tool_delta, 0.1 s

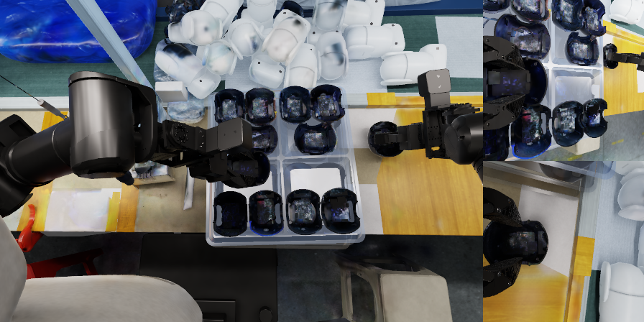R 362 733 270, -5 94 34, 99 0 13, 49. L -7 621 157, 58 82 2, 3 0 -100, 38. Camera 789, -4 96 27, 100 5 0

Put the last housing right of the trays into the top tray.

R495501516499500500501 L490502512500499500488
